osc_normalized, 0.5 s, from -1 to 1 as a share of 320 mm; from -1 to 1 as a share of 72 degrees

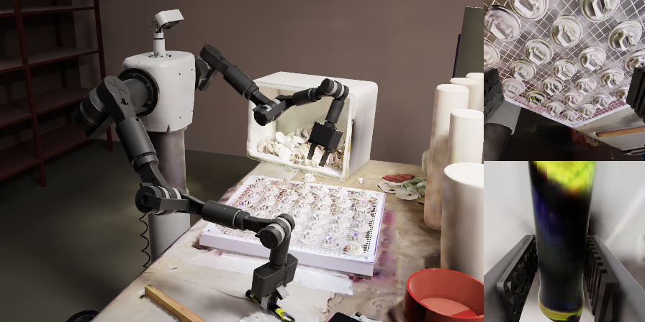R 603 -507 21, -16 8 -98, -48 -88 0, 30. L 599 132 251, -26 -27 -93, 71 -70 0, 80. Camera 939 -1679 911, -32 88 -34, 94 34 0

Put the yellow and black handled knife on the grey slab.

[-0.010, 0.003, 0.196, 0.002, 0.003, 0.024, 1.00, 0.000, 0.000, 0.000, 0.000, 0.000, 0.000, -1.00]
